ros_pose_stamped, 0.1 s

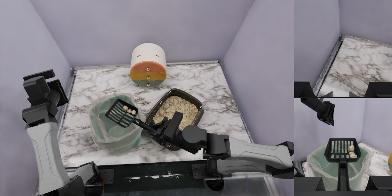R 125 7 303, 53 83 -18, 84 -54 1, 20. L 288 397 326, 79 27 -55, 32 -95 -1, 30. Camera -115 25 925, 54 -1 -84, -5 -100 -1
right_pose: {position: {x: 0.1247, y: 0.0071, z: 0.3032}, orientation: {x: -0.674, y: -0.372, z: -0.560, w: 0.306}}
right_gripper: {position: 0.0200}
left_pose: {position: {x: 0.2882, y: 0.3967, z: 0.3264}, orientation: {x: -0.868, y: -0.140, z: -0.470, w: 0.082}}
left_gripper: {position: 0.0304}

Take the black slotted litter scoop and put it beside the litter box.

right_pose: {position: {x: 0.1235, y: 0.0095, z: 0.3030}, orientation: {x: -0.672, y: -0.371, z: -0.560, w: 0.311}}
right_gripper: {position: 0.0000}
left_pose: {position: {x: 0.2949, y: 0.4039, z: 0.3303}, orientation: {x: -0.865, y: -0.134, z: -0.478, w: 0.077}}
left_gripper: {position: 0.0299}
